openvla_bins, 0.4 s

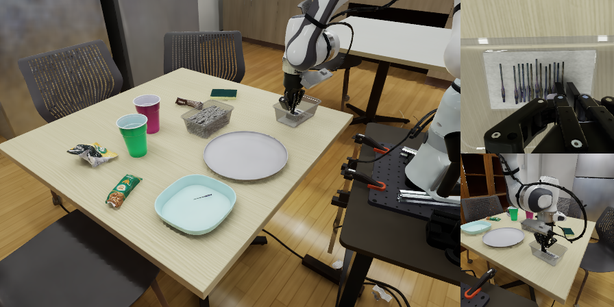R 223 -146 1173, 1 82 58, -70 42 -58, 9. Camera 583, -1 -82 -58

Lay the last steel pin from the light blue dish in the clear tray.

128 110 115 128 129 129 27
